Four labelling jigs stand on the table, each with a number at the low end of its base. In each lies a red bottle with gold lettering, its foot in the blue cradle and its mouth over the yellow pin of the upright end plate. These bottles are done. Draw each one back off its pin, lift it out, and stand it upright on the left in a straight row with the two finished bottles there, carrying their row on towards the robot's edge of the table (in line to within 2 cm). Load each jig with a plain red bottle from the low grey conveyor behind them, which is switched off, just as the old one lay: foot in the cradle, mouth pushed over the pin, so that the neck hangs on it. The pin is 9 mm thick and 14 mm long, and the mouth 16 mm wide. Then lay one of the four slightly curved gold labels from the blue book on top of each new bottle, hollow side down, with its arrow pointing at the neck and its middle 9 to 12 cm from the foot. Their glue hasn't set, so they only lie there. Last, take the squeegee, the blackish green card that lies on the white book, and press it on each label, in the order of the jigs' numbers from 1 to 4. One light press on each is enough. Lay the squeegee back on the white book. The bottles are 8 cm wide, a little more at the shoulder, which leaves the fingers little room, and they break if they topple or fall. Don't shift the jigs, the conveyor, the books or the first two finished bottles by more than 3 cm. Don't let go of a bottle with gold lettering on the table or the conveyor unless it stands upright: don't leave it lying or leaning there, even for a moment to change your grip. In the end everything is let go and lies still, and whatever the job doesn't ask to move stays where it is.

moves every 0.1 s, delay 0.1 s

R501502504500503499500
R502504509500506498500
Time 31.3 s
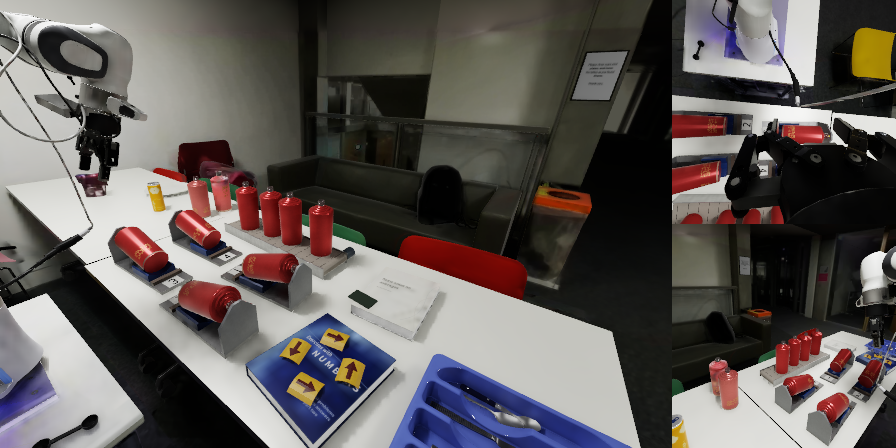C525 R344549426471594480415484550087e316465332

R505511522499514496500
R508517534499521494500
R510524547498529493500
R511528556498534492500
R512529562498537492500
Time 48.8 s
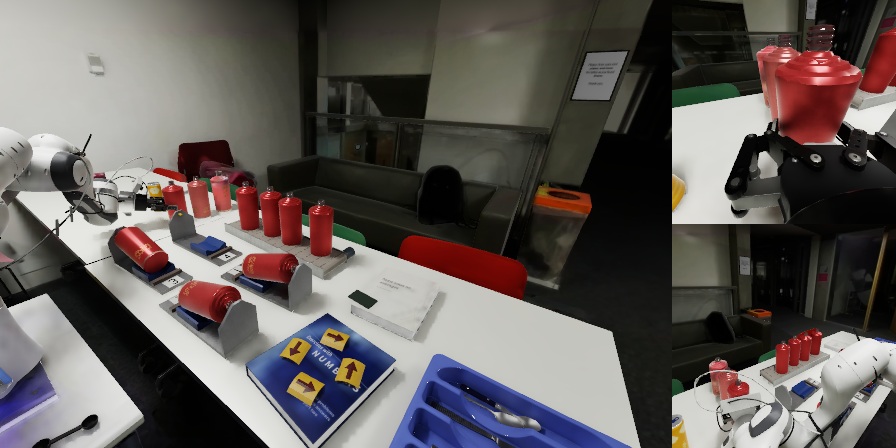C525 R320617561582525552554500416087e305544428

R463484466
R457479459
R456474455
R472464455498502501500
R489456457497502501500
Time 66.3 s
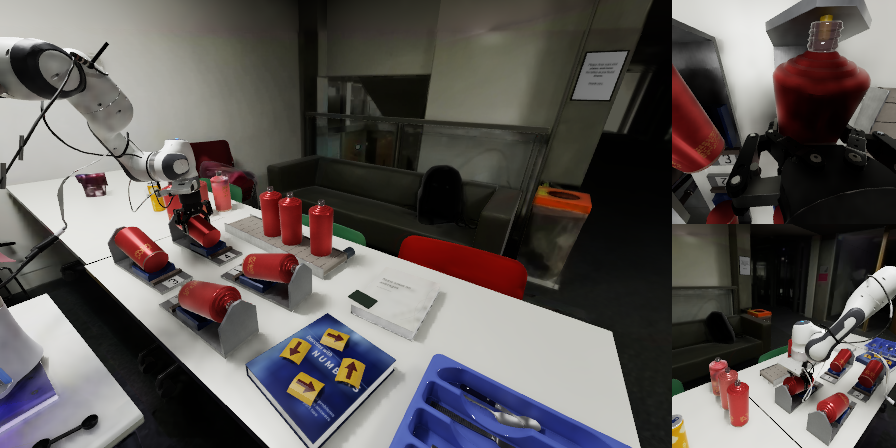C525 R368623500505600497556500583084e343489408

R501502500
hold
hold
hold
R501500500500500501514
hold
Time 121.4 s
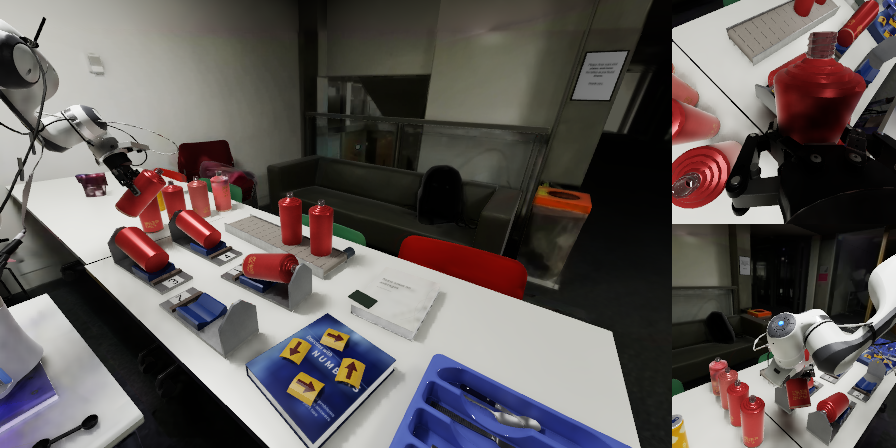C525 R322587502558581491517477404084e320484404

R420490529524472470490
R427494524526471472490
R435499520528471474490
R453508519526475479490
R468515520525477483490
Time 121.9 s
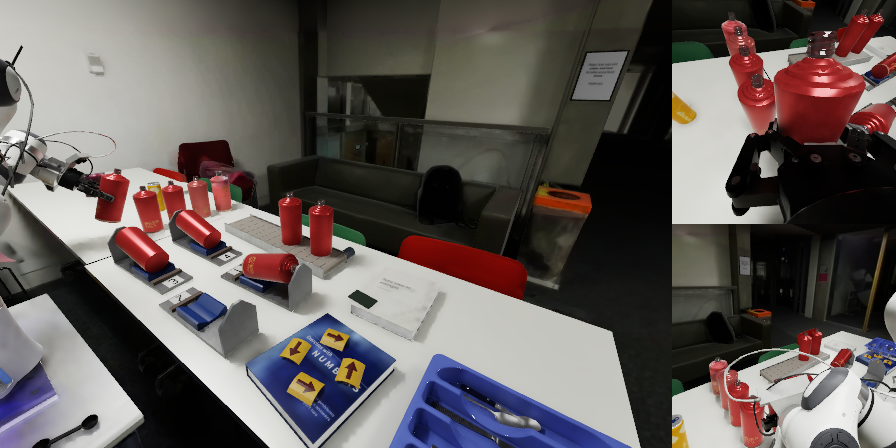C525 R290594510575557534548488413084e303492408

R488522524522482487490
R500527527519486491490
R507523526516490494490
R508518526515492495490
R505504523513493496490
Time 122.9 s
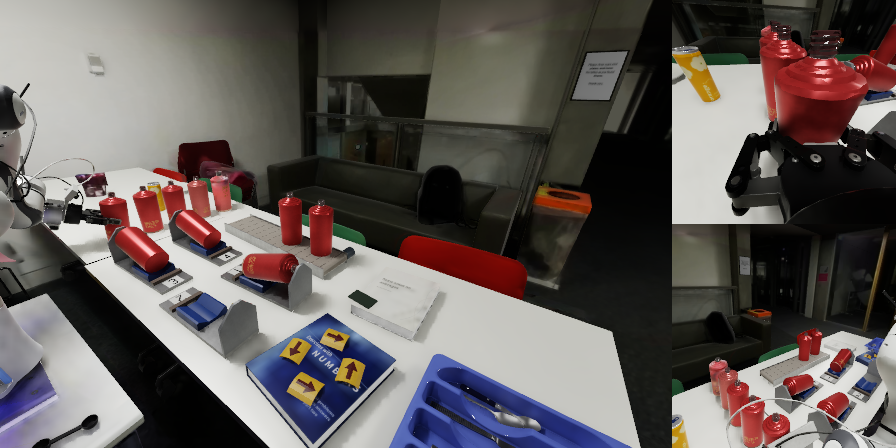C525 R286617514571540558565494424084e295504413

R503499501
R503498501
R503498501
R503496502
R503494502
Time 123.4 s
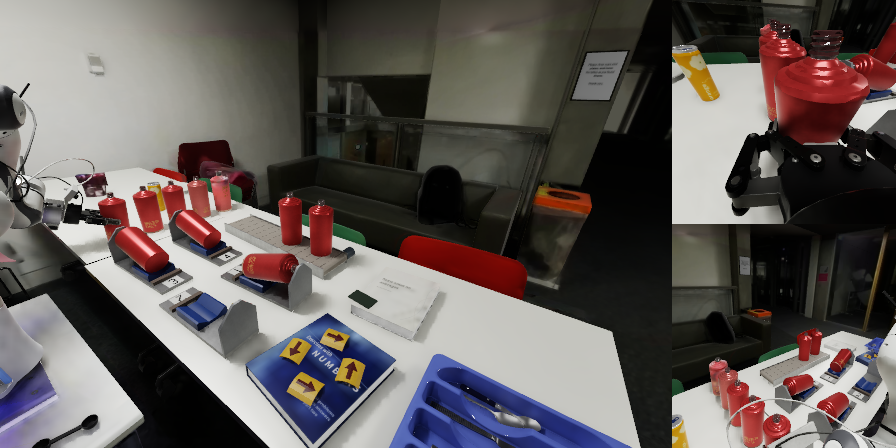C525 R286617513571540558565494424084e295504413

R503491504501500499490
R502488505502499499490
R502488510504498499490
R501487514506497498490
R501487517508497498490
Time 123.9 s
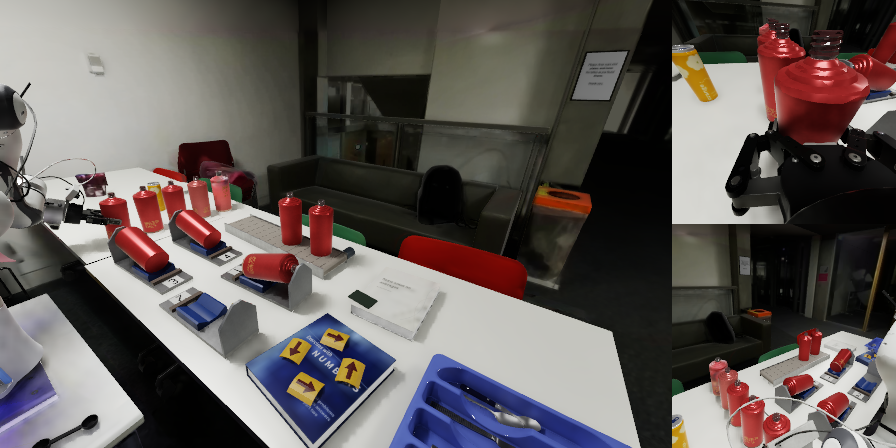C525 R287617514572540557564494424084e295504413

R500487520509496497490
R497487520509496498490
R495487520510496498490
R493487517509496498490
R492487516508496498490
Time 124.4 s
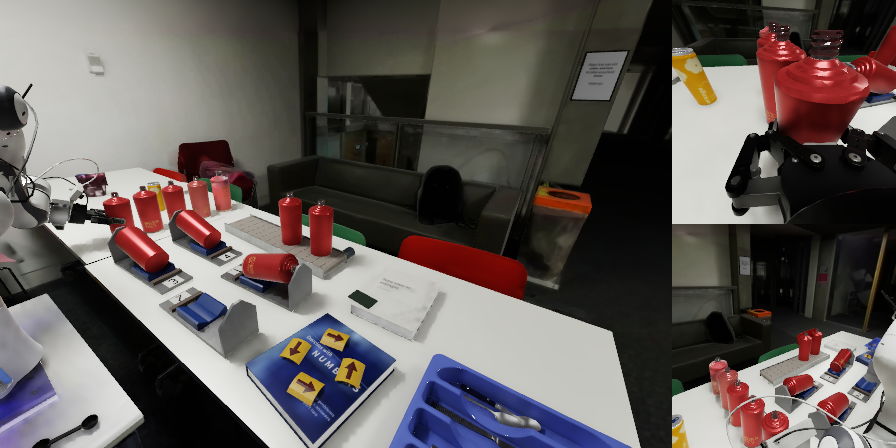C525 R289617516572539558565494424084e295505414

R492487514508497499490
R492487513508497499490
R492487513508497499490
R492487513507497499490
R493487511506497499490
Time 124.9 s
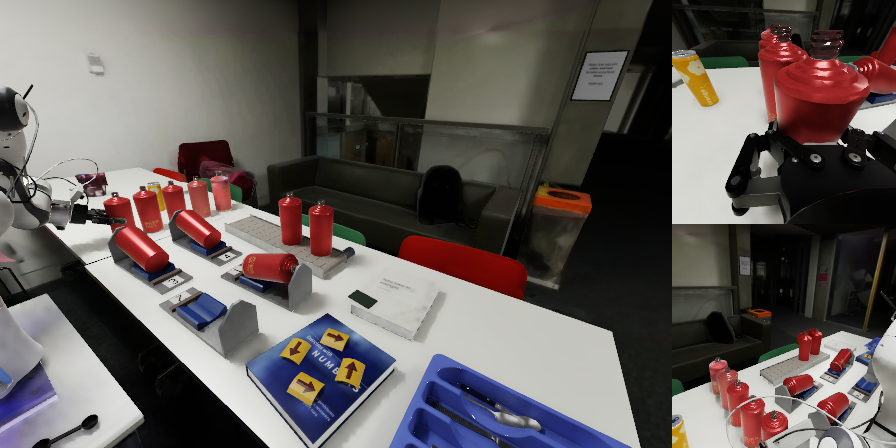C525 R289617517571537560566496425084e295506414

R494487508505498499490
R497489505503499499490
R499492502
R501495499
R503496498
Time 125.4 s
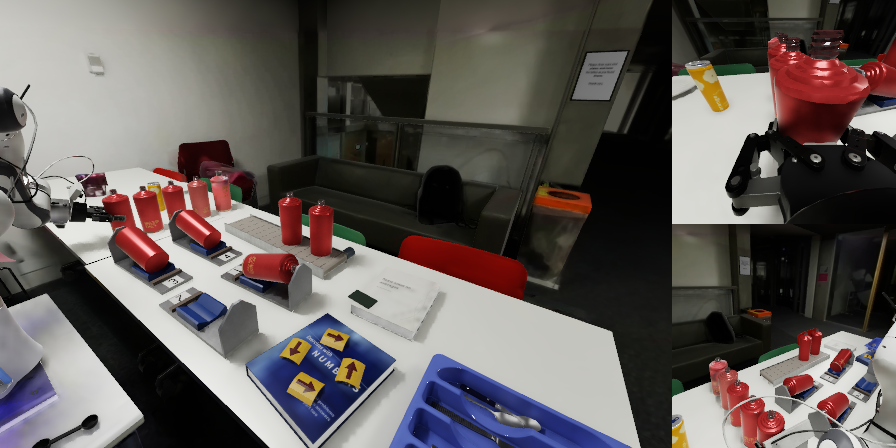C525 R287614520570534563568499426084e294506414

R503497498
R502497498
R502498498
R501498498
R501499498
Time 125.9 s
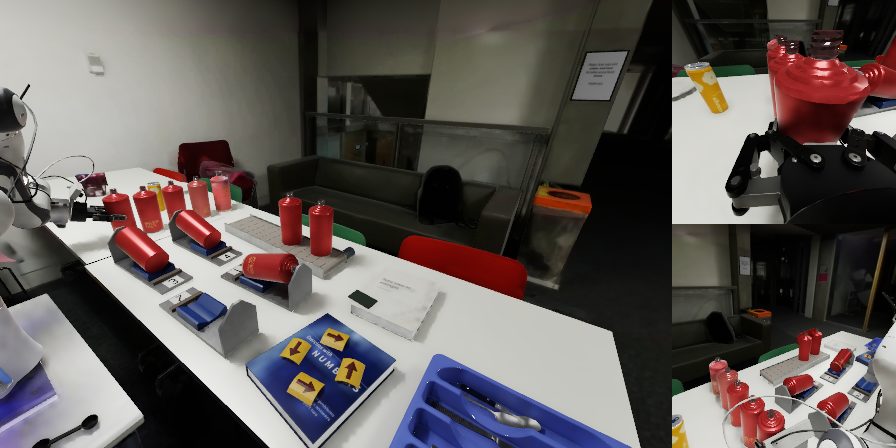C525 R288614520570533563567499426084e294506414

R500502497
R500504497
R500507496
R500510496
R500510497
R500511498
R500513499
R500514499
R499514500
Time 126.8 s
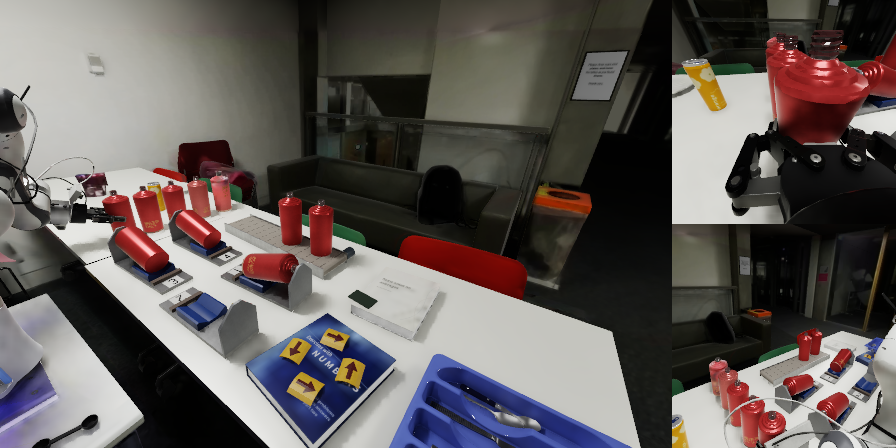C525 R288615519570533563567498426084e294507414

R499512501
R499509502
R498507502
R498507502
R498507502
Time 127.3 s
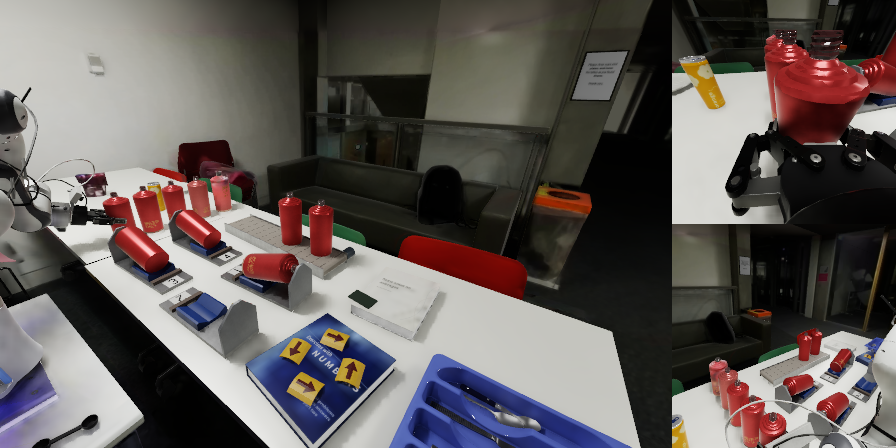C525 R288617519570533563567498426084e294507414

R498507502
R499507502
R499507501
R499507500
R500500500500500500490
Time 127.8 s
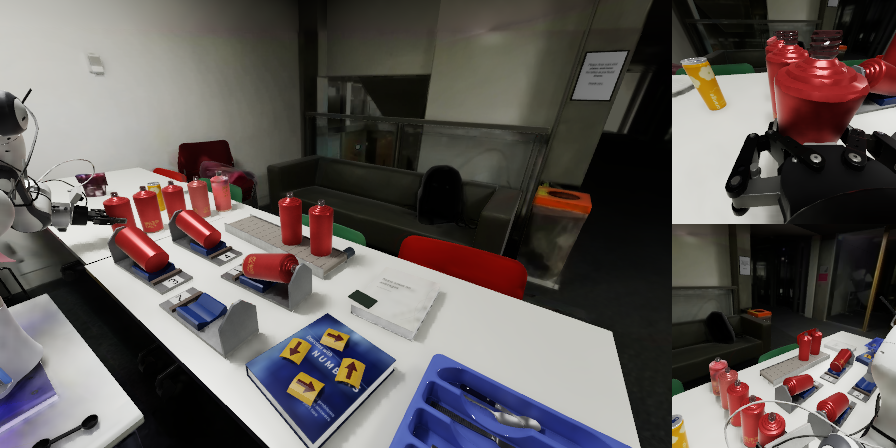C525 R288617519570532563567499426084e293508415

hold
hold
hold
R500500500500500500514
hold
hold
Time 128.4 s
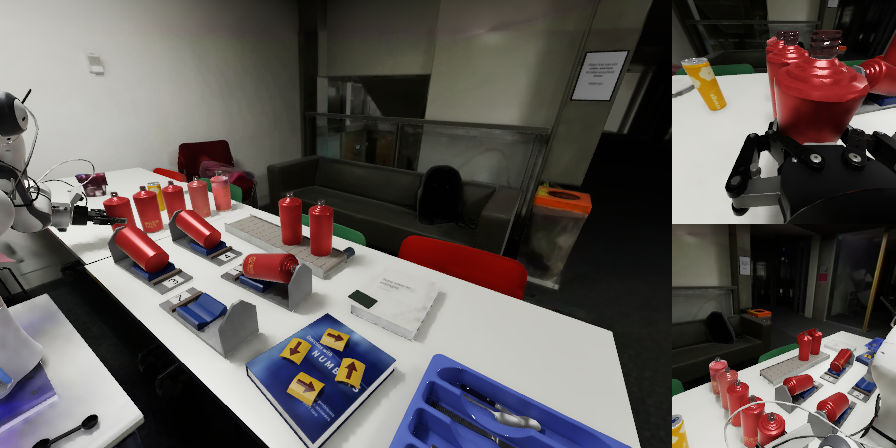C525 R288617520570532563567499426086e293508415

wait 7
R499500497
R498499495
R495497492
R493496488
R488493483
R484490478
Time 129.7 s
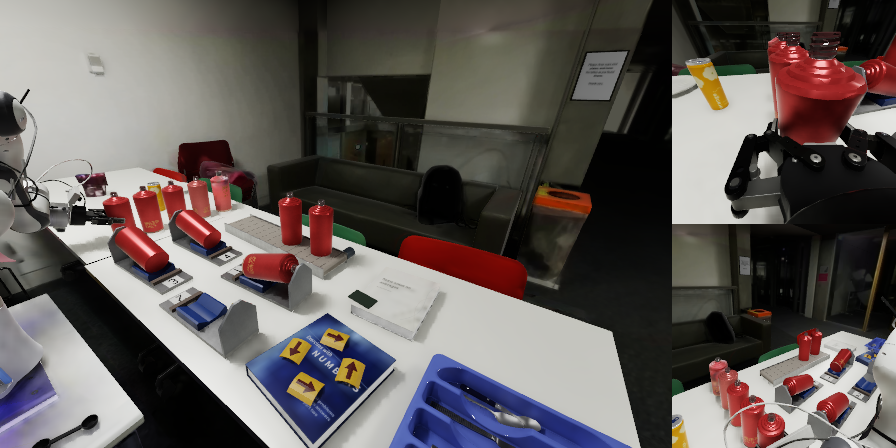C525 R286617519570531564568499426087e292508414

R474485467
R466480457
R464472448
R467466443
R485459441
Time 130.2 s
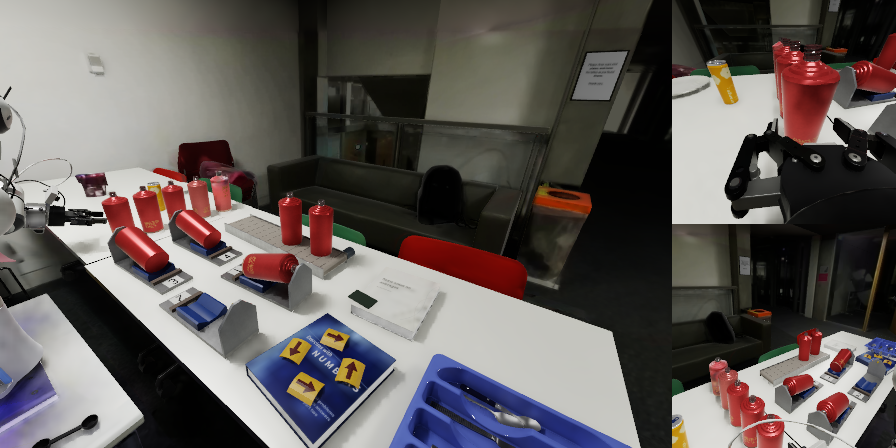C525 R273612510570530565568499427087e288505410

R501454441
R528448444498503501500
R548442445498503501500
R568442454498506501500
R581443461498508502500
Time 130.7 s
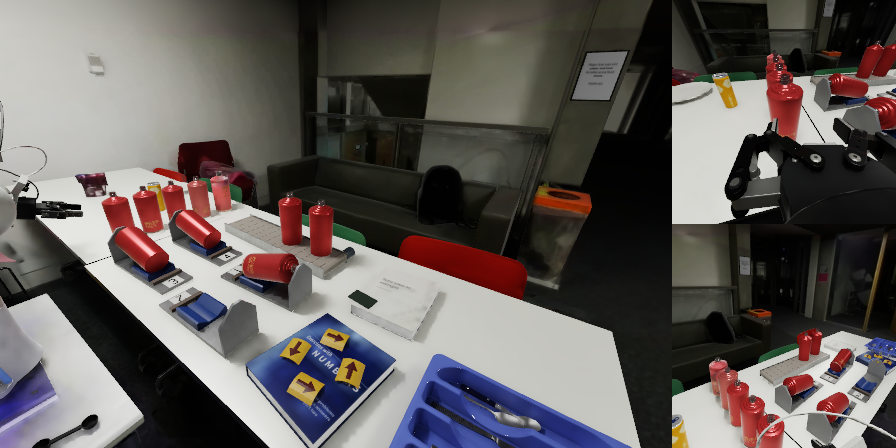C525 R272597494571530564567499426087e290492400

R595452475498512502500
R602462486498514503500
R607474496497516503500
R608483502497517504500
R607492505496518504500
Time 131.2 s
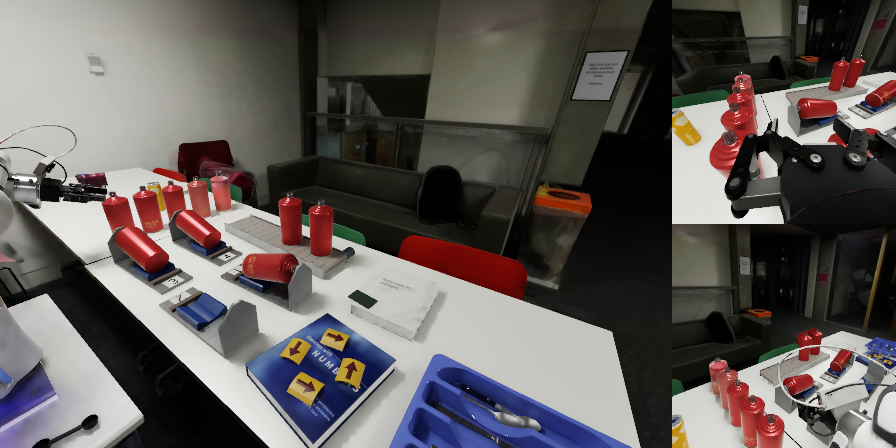C525 R302582489580528553555500417087e304477391

R604496506496518503500
R602500507496518503500
R599502509497518503500
R597504512497517503500
R595507516497517503500
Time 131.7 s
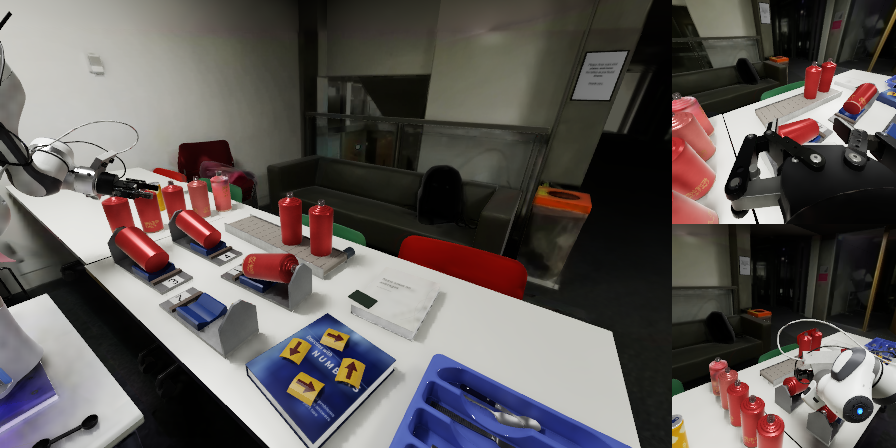C525 R344579492591529531532501405087e315475392

R593512519498517503500
R592517521498517503500
R591522523498516503500
R591525523498517503500
R591527523498517503500
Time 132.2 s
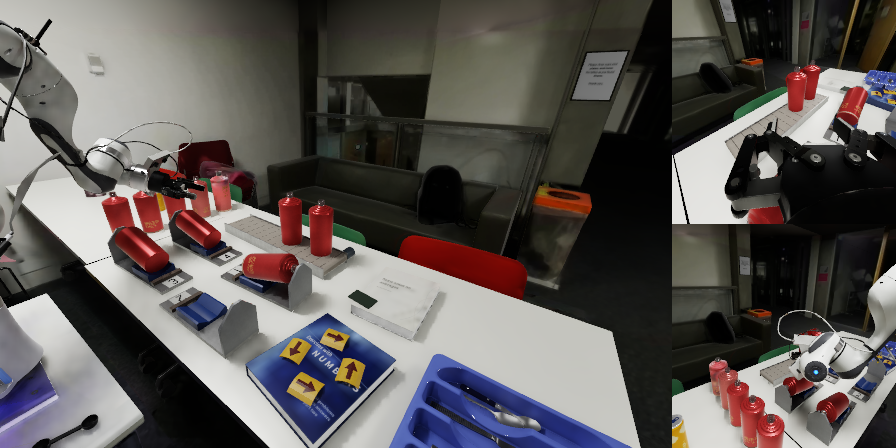C525 R386581496595530508507502400087e325481402

R591528524498518504500
R588529524498517504500
R586530524498516504500
R578533520498513504500
R572535517499511504500
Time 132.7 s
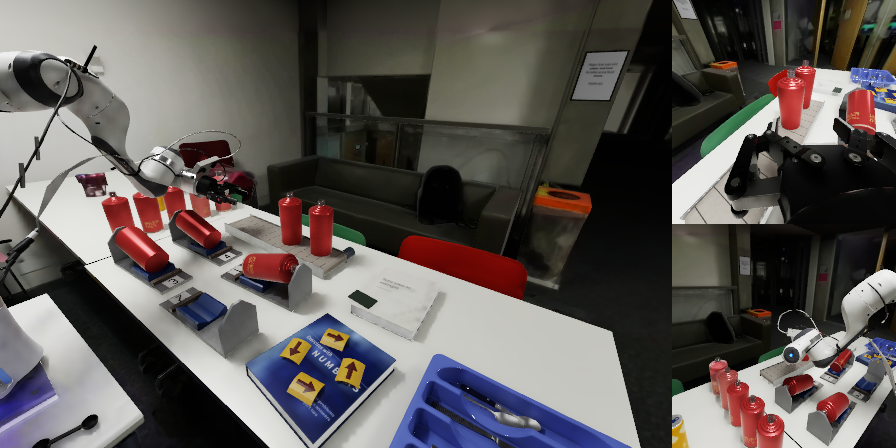C525 R421588500595530487486501401087e336496415

R560537511499508504500
R551537507499505504500
R536532505499503504500
R525525504499502504500
R514516504499501504500
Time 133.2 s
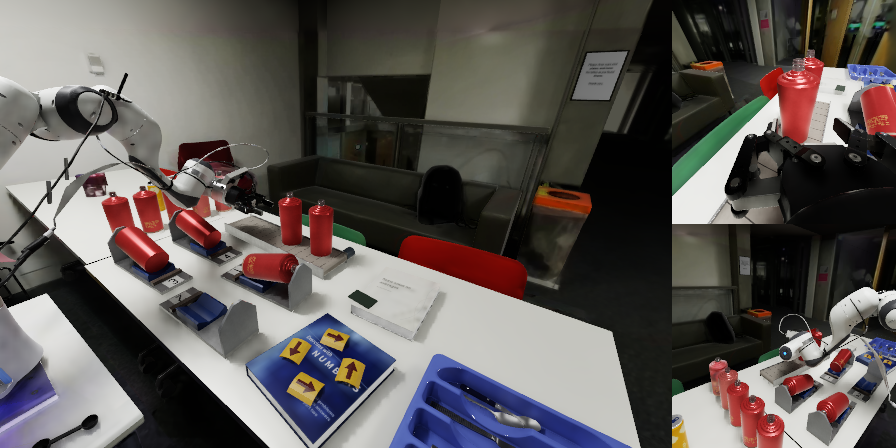C525 R441599500593529479478501403087e345510423

R507510504499500504500
R503506503499500505500
R503505502499500505500
R503505501499501505500
R503506500500501505500
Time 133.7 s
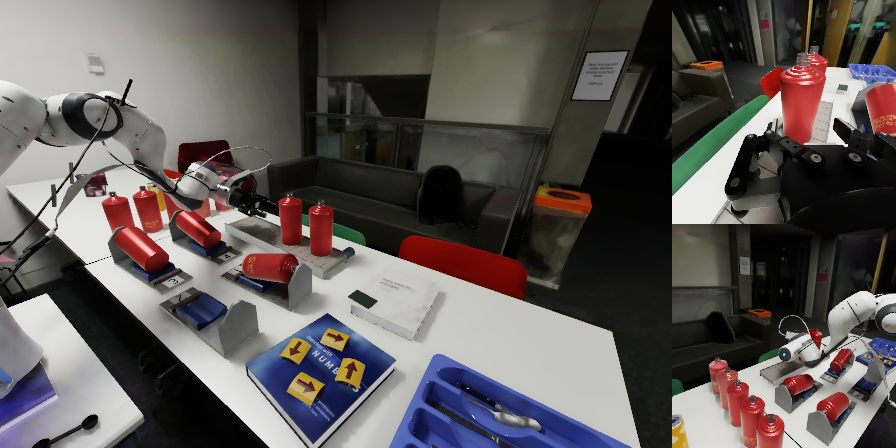C525 R443601501593529479478501403087e346513424

R503505499500501504500
R502504499
R501503499
R499502500
R498501501
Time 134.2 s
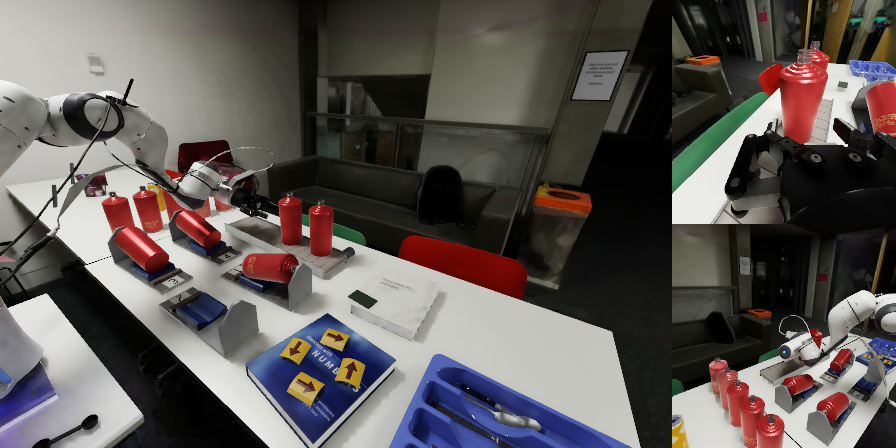C525 R445602501592532478477500403087e347513423

R498501501
hold
R503501498
R507502497
R516504495
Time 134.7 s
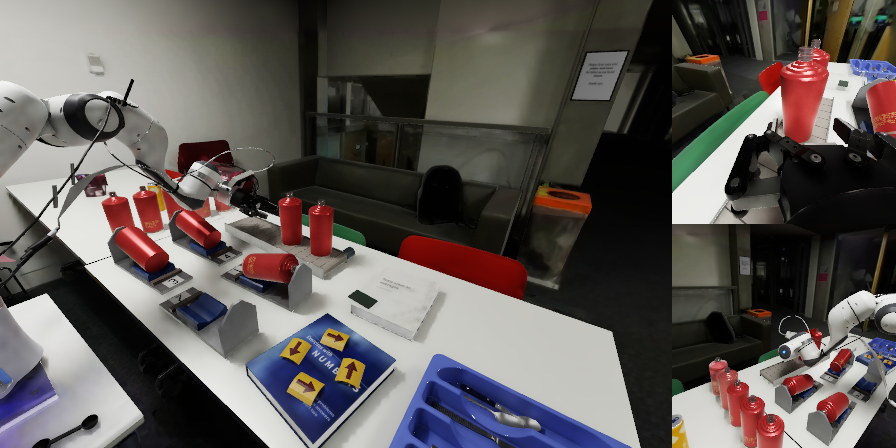C525 R444602501592533478477500403087e348514423

R524507494
R528508494
R530508495
R528506497
R525504500499498497500
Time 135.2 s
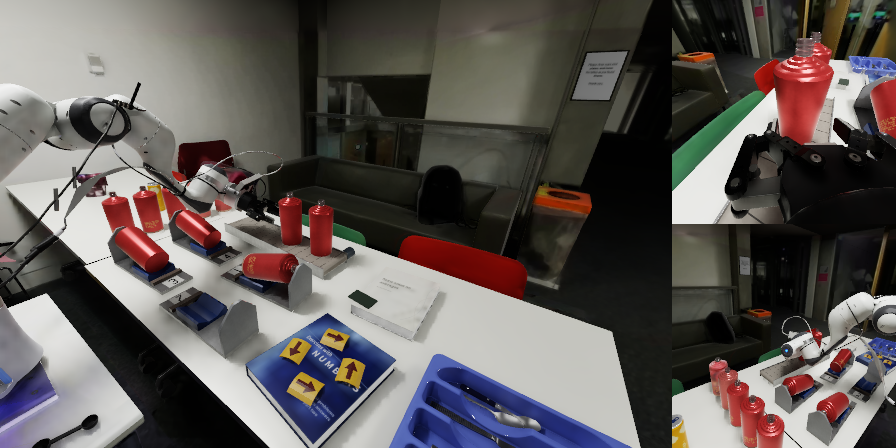C525 R452606498591535476475500403087e352516423

R520502502499497497500
R517501503499497497500
R516500503499497497500
R516500503499497497500
R516499502500497497500
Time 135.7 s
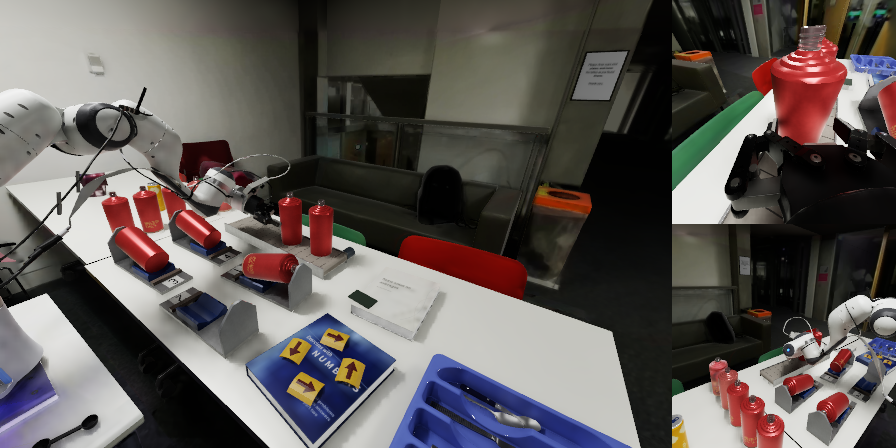C525 R458608496590536476474500403087e355519423

R516500501500497496500
R516500500499497496500
R516500500499497496500
R515500500499498497500
R513500500499498497500
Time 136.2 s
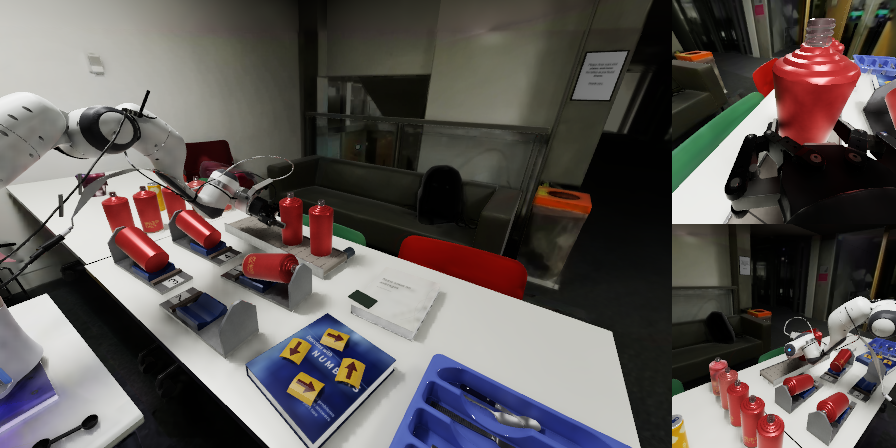C525 R462609496591535477475500403087e356520423

R510499501499498497500
R507498501499498497500
R505497502499498497500
R504496502499498497500
R504496502499498497500
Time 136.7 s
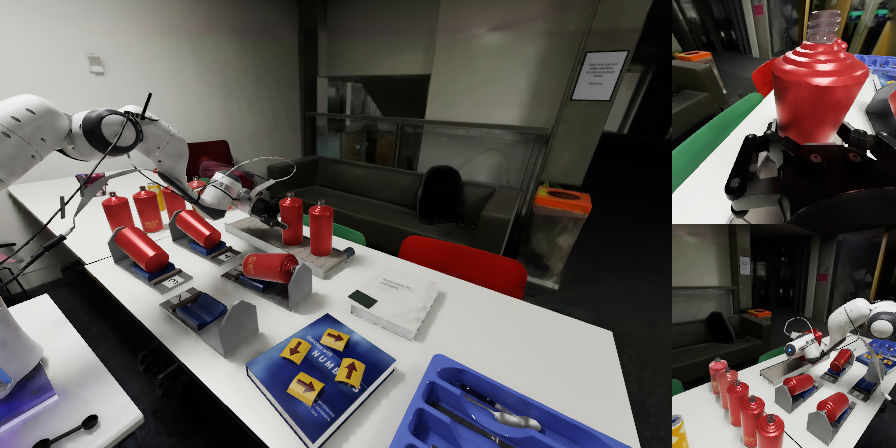C525 R464610495591535477475500403087e357522423

R504496502499498497500
R503496502499498497500
R502497502
R500498502
R499499502
R498499501
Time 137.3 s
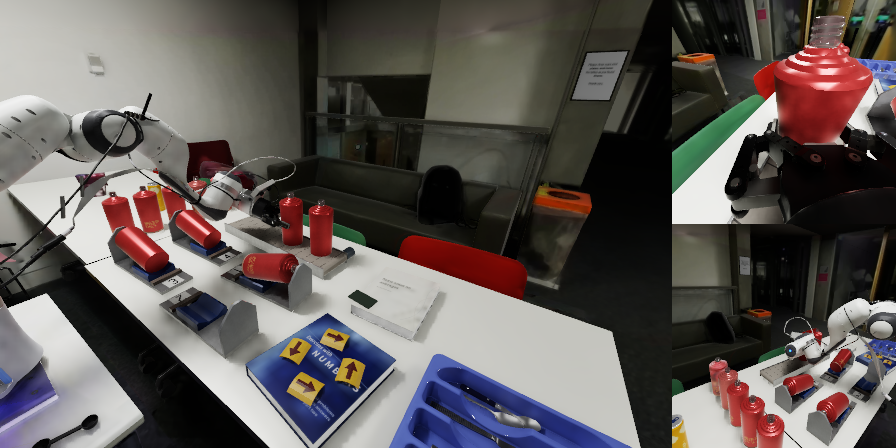C525 R465610496592533478477499403087e357522423

hold
hold
hold
hold
R500500499501500500460
R500500499501500500460
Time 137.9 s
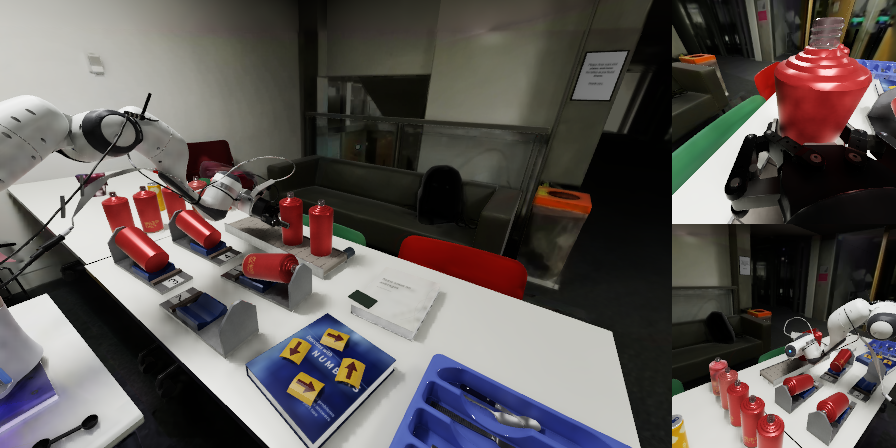C525 R465609496592532478477499403086e357522423

R499500499501500500460
R499501499500500501460
R499500499500500501460
R499500499500500501460
hold
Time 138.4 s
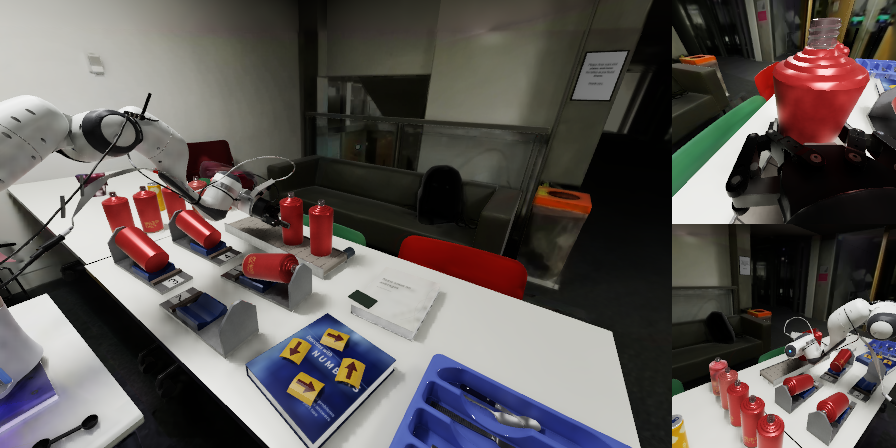C525 R465609496592532478477500403084e357522423

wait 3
R498495499
R497489499
R489475499
R482461499500501503490
R473452493499502508490
R466448487498504514490
R465455474498506523490
